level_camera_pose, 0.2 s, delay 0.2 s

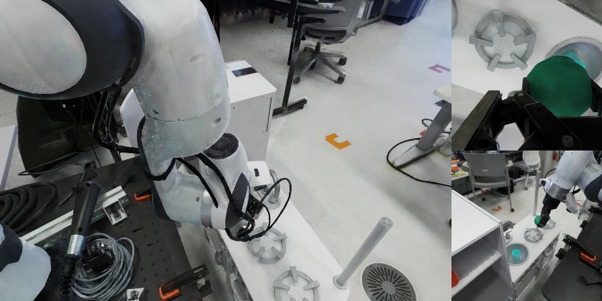R 51 668 446, 17 96 23, -80 0 60, 58. Camera 865, 0 70 72, 100 0 0
R513667362517596523420500560058

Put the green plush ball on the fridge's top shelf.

R492662386508594532411492545018
